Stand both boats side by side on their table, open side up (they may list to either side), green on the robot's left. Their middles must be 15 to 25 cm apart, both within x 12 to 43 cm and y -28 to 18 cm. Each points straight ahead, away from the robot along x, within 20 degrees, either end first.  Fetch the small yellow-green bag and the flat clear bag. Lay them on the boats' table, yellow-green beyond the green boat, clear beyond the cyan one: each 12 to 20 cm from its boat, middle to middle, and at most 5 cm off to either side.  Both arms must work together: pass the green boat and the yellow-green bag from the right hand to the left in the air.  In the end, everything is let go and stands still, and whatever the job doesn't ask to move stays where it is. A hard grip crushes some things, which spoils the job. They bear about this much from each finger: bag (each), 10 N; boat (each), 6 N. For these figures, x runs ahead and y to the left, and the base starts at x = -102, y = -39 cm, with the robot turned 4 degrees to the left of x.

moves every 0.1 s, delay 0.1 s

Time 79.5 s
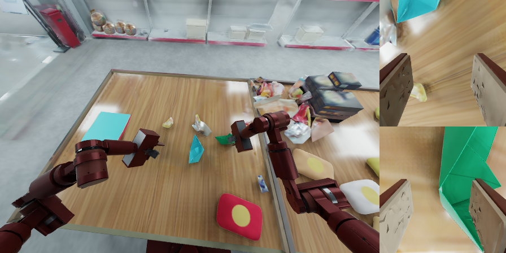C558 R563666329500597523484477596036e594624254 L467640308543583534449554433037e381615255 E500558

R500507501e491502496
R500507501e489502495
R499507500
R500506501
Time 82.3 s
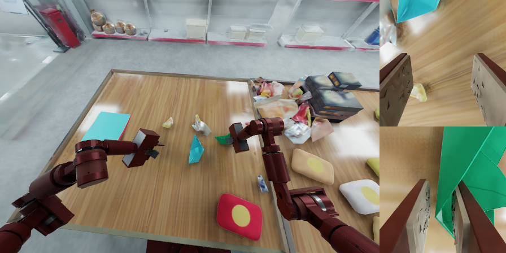C558 R563674331500597523485477596010e585625250 L467640308543583534449554433037e381615255 E500558

hold
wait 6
R500493500
R500485500
R499478500
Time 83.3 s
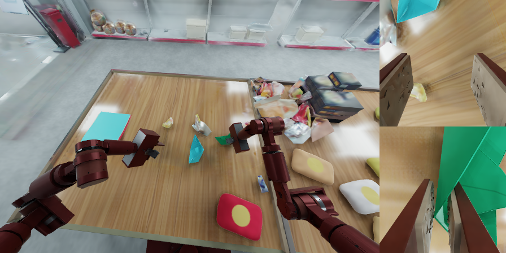C558 R563673330500598522484478596007e585625250 L467640308543583534449554433037e381615255 E500558

R498473500501499500500
R497472500
R496474499501498501500
R495482500e490497502
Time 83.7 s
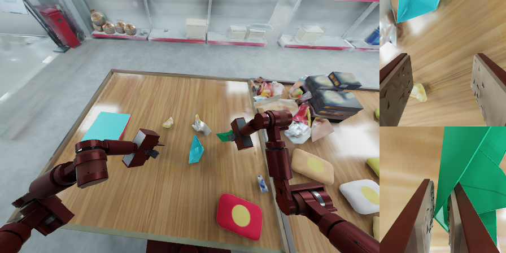C558 R562661330500597523483477596007e584623253 L467640308543583534449554433037e381615255 E500558

R495490500501499501500e489498499
R496496499
R500500499
hold
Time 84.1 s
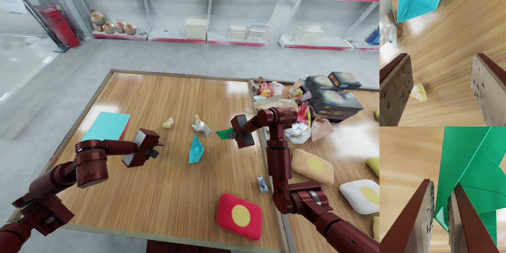C558 R561657331498597525482475595007e581622254 L467640308543583534449554433037e381615255 E500558

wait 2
R494500502501498500500e500500501
R479498508504495500500e499500502
R460496512508490501500e499499503
R442495512512486502500e500500503
